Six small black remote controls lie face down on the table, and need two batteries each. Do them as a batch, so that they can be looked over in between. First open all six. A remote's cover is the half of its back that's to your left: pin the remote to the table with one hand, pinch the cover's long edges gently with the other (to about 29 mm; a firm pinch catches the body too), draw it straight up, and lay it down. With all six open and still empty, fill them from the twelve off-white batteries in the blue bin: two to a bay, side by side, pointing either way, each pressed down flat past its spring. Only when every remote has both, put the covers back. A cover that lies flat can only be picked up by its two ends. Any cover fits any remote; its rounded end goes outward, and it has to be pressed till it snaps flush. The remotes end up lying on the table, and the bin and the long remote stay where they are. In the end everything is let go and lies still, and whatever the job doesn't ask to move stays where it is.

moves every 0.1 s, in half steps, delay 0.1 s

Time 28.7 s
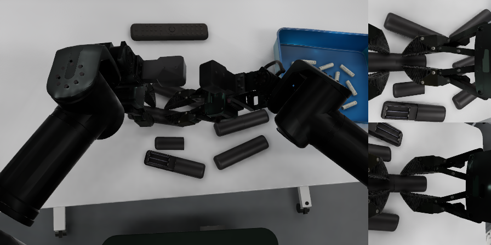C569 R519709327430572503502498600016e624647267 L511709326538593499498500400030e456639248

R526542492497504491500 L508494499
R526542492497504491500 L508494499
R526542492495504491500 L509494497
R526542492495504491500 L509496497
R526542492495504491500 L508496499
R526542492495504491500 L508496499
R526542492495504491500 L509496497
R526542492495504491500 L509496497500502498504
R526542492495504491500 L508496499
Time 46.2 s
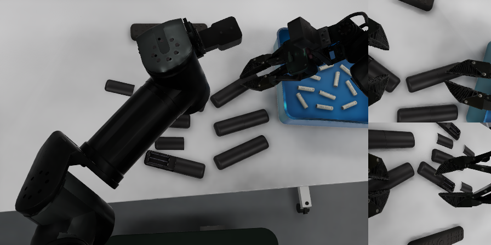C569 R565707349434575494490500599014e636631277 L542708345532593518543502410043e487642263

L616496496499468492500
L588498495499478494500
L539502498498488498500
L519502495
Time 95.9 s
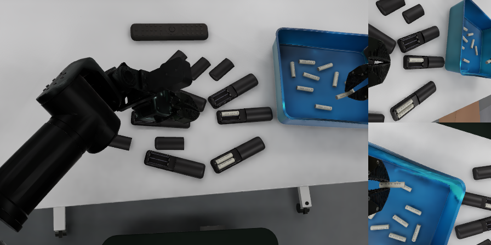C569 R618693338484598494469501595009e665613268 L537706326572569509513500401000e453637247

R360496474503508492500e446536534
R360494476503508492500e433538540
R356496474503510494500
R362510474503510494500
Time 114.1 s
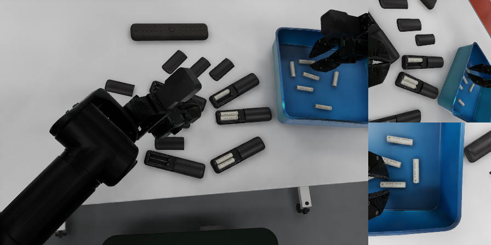C569 R615715370477596514501486599020e637627279 L537706330560569540555500416000e453644236

R497500504500498502486
R498500502500498502486
R498500500500500500489
hold
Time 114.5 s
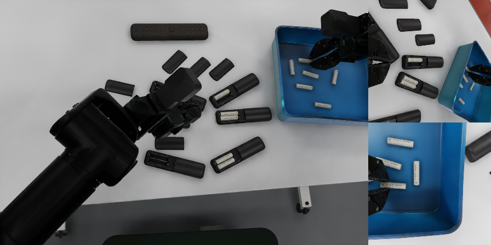C569 R615715370476596513500486599010e636627280 L537706330560569540555500416000e453644236

hold
hold
hold
R502470500
R502440500
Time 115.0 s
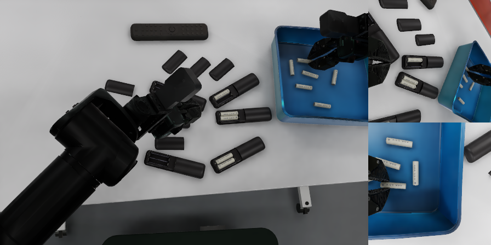C569 R615715370477596513500486599010e637627279 L537706330560569540555500416000e453644236

R486396500502496500490
R473372494
R423408472501478494490
R384456452498464488490
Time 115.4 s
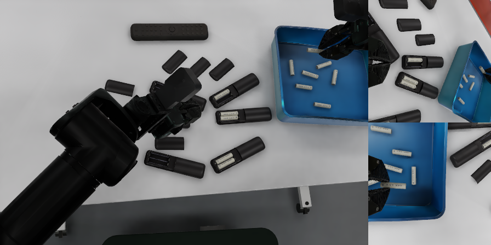C569 R612696368478597512497487599010e644625278 L537706330560569540555500416000e453644236

R357492433494458485490
R358496435496460485490
R362510436496460487504
R364524436496458487490
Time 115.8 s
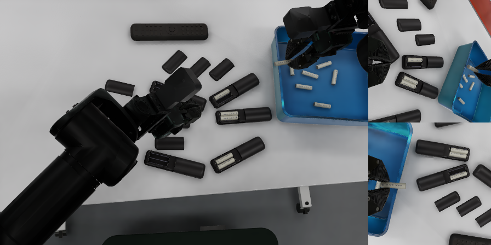C569 R583695354487599503467493594010e636627280 L537706330560569540555500416000e453644236

R376544440496460487500
R383556445496464487490
R421558461496472487504
R447550476497478491500
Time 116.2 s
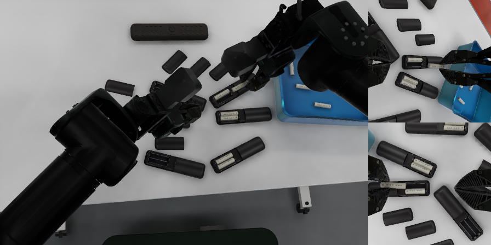C569 R561706343496600497444500583010e623629282 L537706330560569540555500416000e453644236

R481526493499490496490
R492504499e495490505
R497496504502500500504e503490507
R499494504
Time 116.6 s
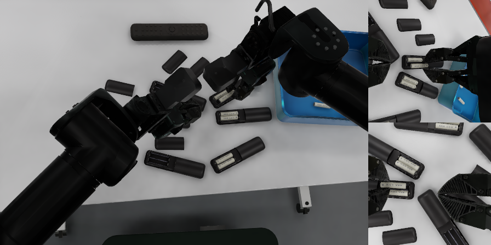C569 R559709342498600496440502580010e618629283 L537706330560569540555500416000e453644236

R498496502500500500490
R498496502
R496496499500500500504
R496498499
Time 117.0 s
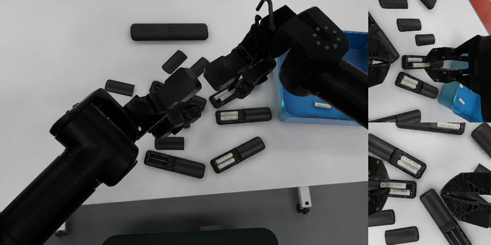C569 R559709342498600497440501580010e618628283 L537706330560569540555500416000e453644236

R498498500500500500490
hold
R500500500500500500504
R500510500
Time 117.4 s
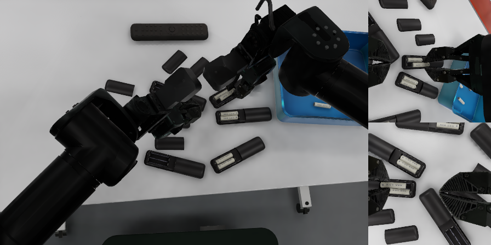C569 R559709342498600497440501580010e618628283 L537706330560569540555500416000e453644236

R498520500500502500490
R498522498
R500518498500500500504
R498510498
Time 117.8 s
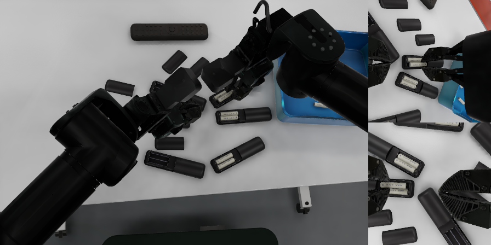C569 R559712342498600497441501581010e617629283 L537706330560569540555500416000e453644236

R493506495500500500490
R491506493
R491504495500500500504
R495504495500500500514e501492504
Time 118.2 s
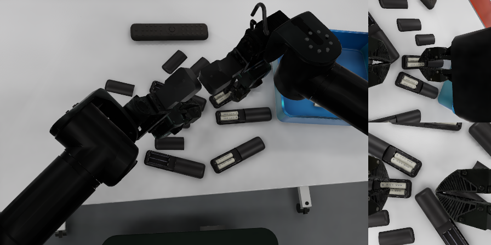C569 R558712342498600497441501581010e616629283 L537706330560569540555500416000e453644236

R495502495500500500511e503492505
R500498502502500498509
R503500505
hold
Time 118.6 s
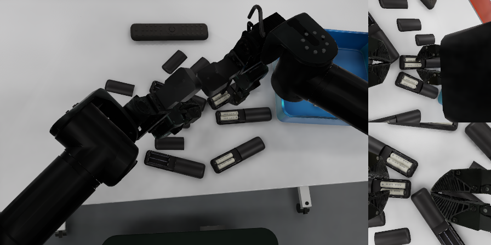C569 R556712341498600497441502581019e616628283 L537706330560569540555500416000e453644236

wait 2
R510478502499502504500
R518456501499506506500
R557438501496516514500 L521502511495500505500
R587432497495524521500 L543504525492500511500
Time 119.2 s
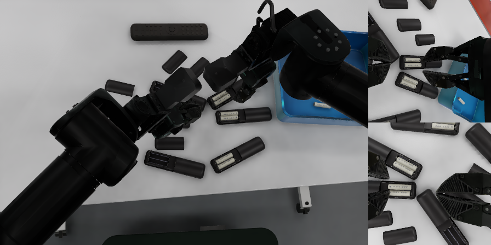C569 R560705340493600496444500583020e626627282 L537707330559571539555499417000e457645239

R616436498492530523500 L576496544492500515500
R613440491492530525500 L591498555491500519500
R618466494492530525500 L582498547492502515500
R626490495492532527500 L557504535492500513500
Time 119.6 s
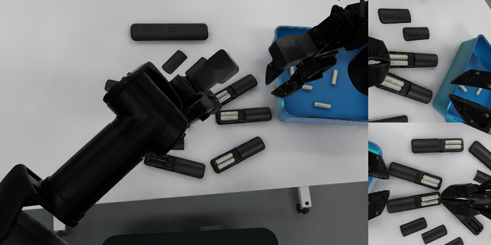C569 R581694340477597494461496592020e646626275 L550709337551579533555500417000e468646251

R627526491490532527500 L522514518495498509500
R625548493490532525500 L511514508
R615562492491530521500 L495520503
R608562493491528519500 L496520499
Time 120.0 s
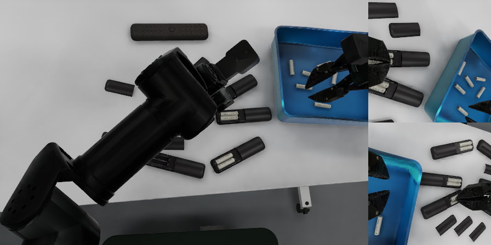C569 R604699340458590496483496598020e661626264 L556711340547582531556500417000e477644258

R574554493491522517500 L495520495
R549548496494518513500 L489526490
R519526497497508508500 L489524490
R505512497 L489520490
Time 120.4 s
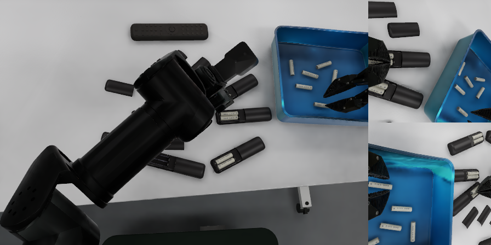C569 R619709339448585499497500600020e664628258 L556712340548582532555500417000e477645258

R496500499 L494502497
L498492500
L485476494503500496500
L474464488508500489500
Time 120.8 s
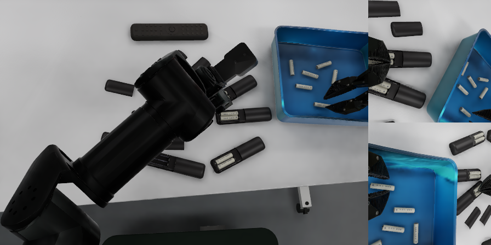C569 R618709339448585498497500600020e664629258 L556710339549581532555500417000e473645254

L429476465513500484500
L397490444513500480500
L394508441508498485500
L418508453506498489500
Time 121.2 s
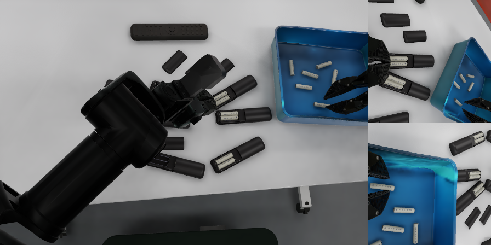C569 R618709339447585498497500600020e664629258 L540706332558571539555501417000e459645242

L462504474503500494500
L481508489
Le503506492
hold
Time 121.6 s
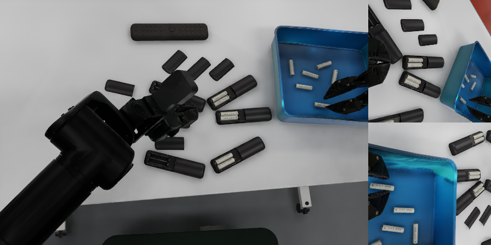C569 R618709339447585498497500600020e664629258 L535706328560569540555500417000e452644234

hold
hold
hold
hold
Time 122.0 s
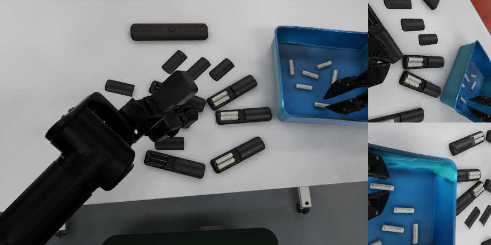C569 R618709339447585498497500600020e664629259 L535706328560569540555500417000e452644234

hold
R497518506
R495534509500498500500
R495534505
R499524504
R502514502
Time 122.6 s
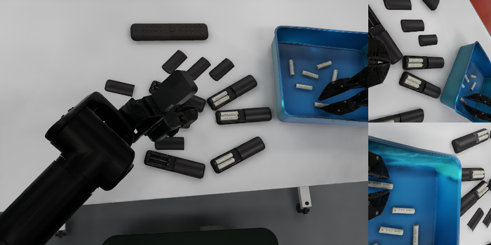C569 R617714340447585498496500600020e660631261 L535706328560569540555500417000e452644234

R502510500
R502506500500500498486
R502504500500500498486
R500502500502500500490
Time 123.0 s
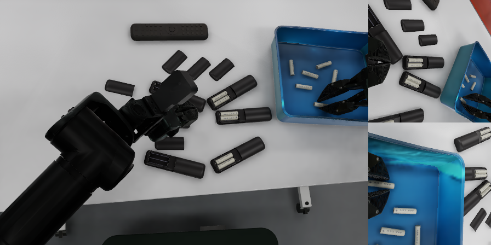C569 R617715340447585497496500600014e660631261 L535706328560569540555500417000e453644233

hold
hold
hold
hold
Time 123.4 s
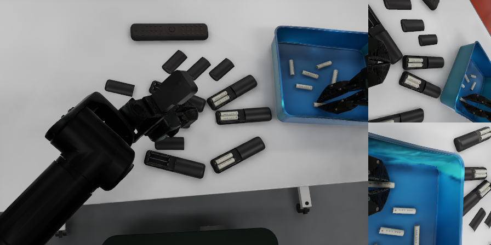C569 R617715340447585498496500600010e660631261 L535706328560569540555500417000e452644234

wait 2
R498472500 L473500516500508502500
R492442501 L446500532500516502500
R444420506502504502490 L395500563499522508500
R401414509501508506490 L371500575496530510500
R367420508502508510504 L359496589498532510500
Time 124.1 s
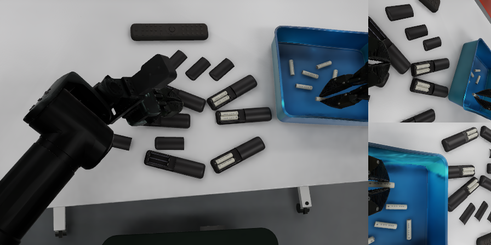C569 R608703340446584500500501600010e662629260 L520706336565571526538499407000e452638242

R363428509505508509500 L365496588500530510500
R351454507505508509490 L398496571501522508500
R347476508502510510490 L427494553499514504500
R346502504500510510504 L467496531500506502500
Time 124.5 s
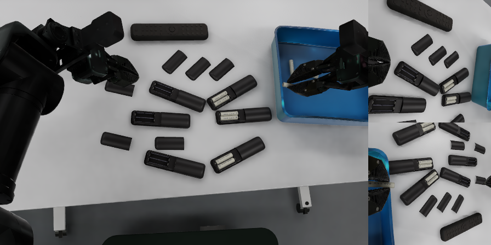C569 R585694342443582506508499600010e657632263 L500706347565574514521500402000e457633255

R347514505502508510500 L487498516
R349520505503508509490
R352524503501510508490
R350524501500510510504e391540511
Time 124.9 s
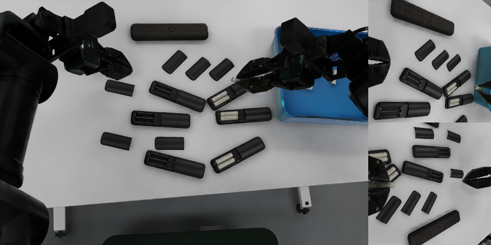C569 R552698345438578513518497598010e638640268 L498706350565575513519500402000e461631261

R350526503500510510500
R356530502499510508490
R364530501499510508490
R405534501499508506504
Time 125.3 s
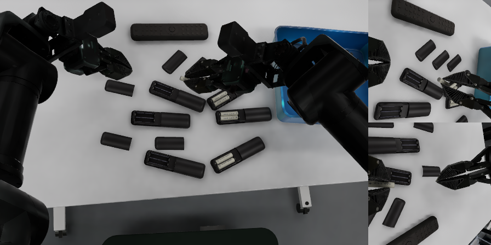C569 R527703346435574518525498597010e620645269 L497706350565575513519500402000e461631261

R439538501499506504500
R478528501e485496504
R488508496500500502490e501494506
R501496504
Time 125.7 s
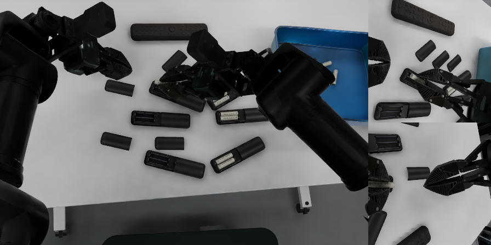C569 R516709345434572520528499596010e610646269 L497706350565575513519500402000e461631261

R501498504500500500504
hold
R498498500
R496496497500498500490
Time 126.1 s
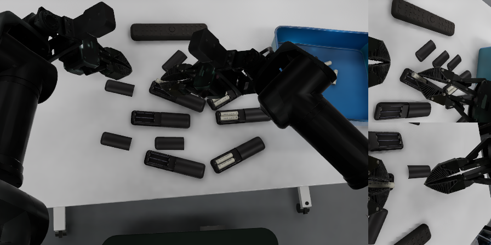C569 R516709346434573521528499596010e611645270 L497706350565575513520500402000e461631261

R496498497
R498498500500500500504
hold
hold
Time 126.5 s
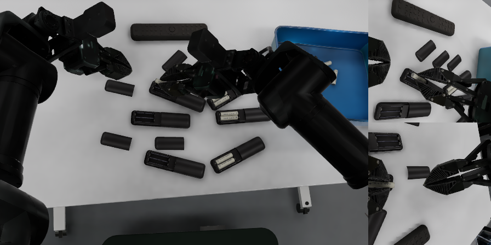C569 R516709346434573520528499596010e611645270 L497706350565575513520500402000e461631261

R500500500500500500490
R500510502
R500520502500502500504
R502522502
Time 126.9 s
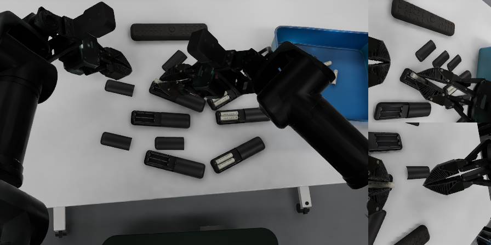C569 R516710346434572520528499596010e611645270 L497706350565575513520500402000e461631261

R502516498
R506510499500502500490e515492508
R510508498e523492510
R520504501502500498504
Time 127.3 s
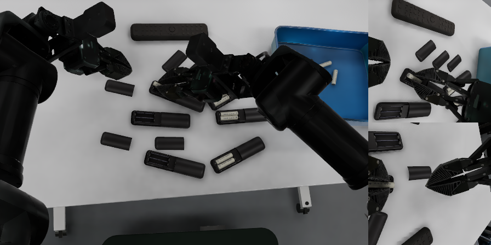C569 R516713345434572521529500596009e611645270 L497706350565575513520500402000e461631261

R514500500
R510502498500500500514
R510504498498500498511
R508504499500500498509e511492508
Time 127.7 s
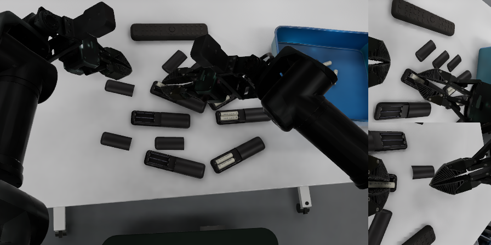C569 R518712345434572521529499596014e614645270 L497706350565575513520500402000e461631261

R504500501e511492508
R508500503
R504500503
R504502503
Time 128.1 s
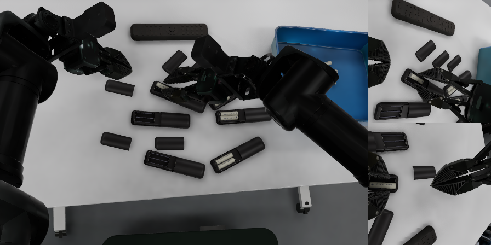C569 R518712345434572521529499596020e615644271 L497706350565575513520500402000e461631261

R504502501
hold
hold
hold
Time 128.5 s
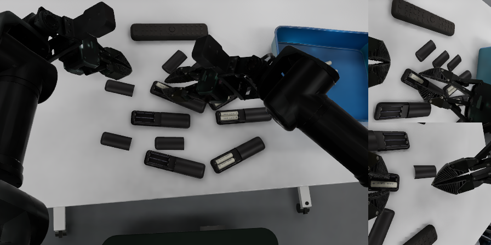C569 R519713345434572521529498596020e616644271 L497706350565575513520500402000e461631261

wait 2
R512478502500506500500 L515500496501512508500
R524458504500510500500 L530502492502522514500
R565452510500526502500 L559498487502538525500
R605460514500542502500 L573500483501550533500
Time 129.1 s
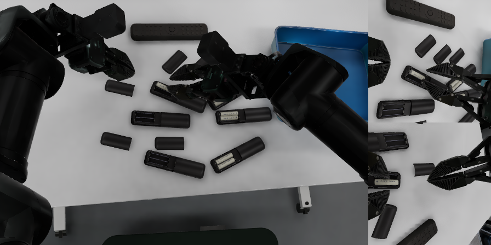C569 R525706347437573528538498592020e621646268 L501708348557582504505502400000e464629264

R630468512498548502500 L585500485503552535500
R628466510498548502500 L585502485505550533500
R630466512500550502500 L559506487502540525500
R630468512500550502500 L533506495501530518500
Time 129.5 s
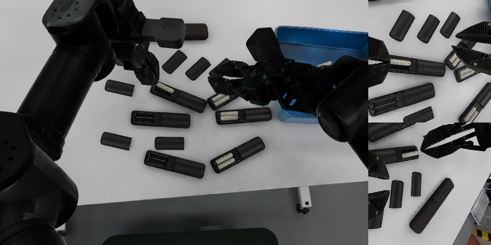C569 R548700350449573545565498576020e630651259 L514708345538592491474501403000e472627270

R630470512498550502500e510528447 L506514501500512510500
R625466514500552502500e497524455 L504514501
R629474514500552502500 L498518498
R630486512499552504500 L501520494
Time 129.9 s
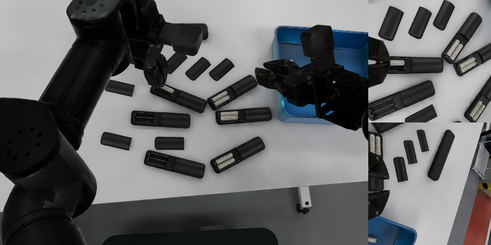C569 R579693354472573562590498544020e630657248 L516711345532594489466500406000e477626273

R630508512499552504500 L500520490
R628526510500552502500 L498524486
R628542508498552502500e489514468 L498520488
R626550508497550504500e495508477 L500514490
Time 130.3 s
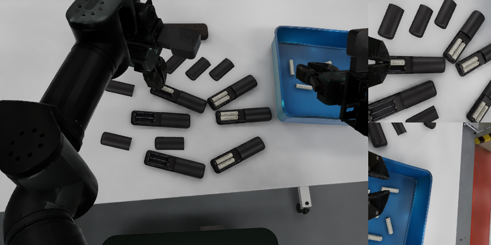C569 R605696357496572569600499508020e625661241 L516713345532594489466501406000e477626273

R624554507496546501500 L501502494
R614554506498544502500 L504490501
R574548504498536502500 L502478500497490493500
R547548497498528502500e501502494 L499470504498480486500
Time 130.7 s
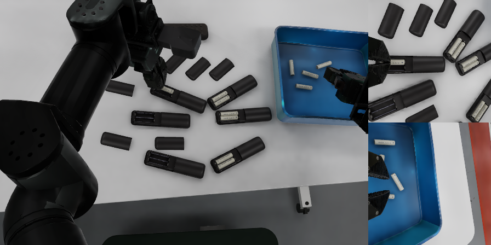C569 R628705359517573566597498477020e624662239 L517711345534593489469501405000e475626272

R512528500500514502500e519498497 L465478507498468475500
R509516495 L441488513497458467500
R500506498 L419496516495450467500
L419498516495450467500
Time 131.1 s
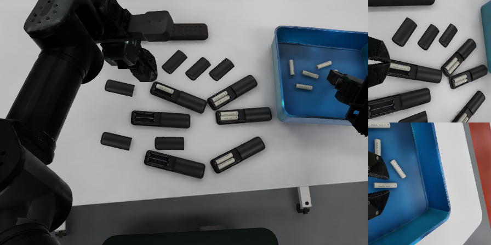C569 R630708359520573565596499471020e626662238 L508706348554584500496503400000e467628267

Re528494500 L435500512496460473500
Re536494500 L450502508497472479500
R505502497 L479500503498486490500
L492504499
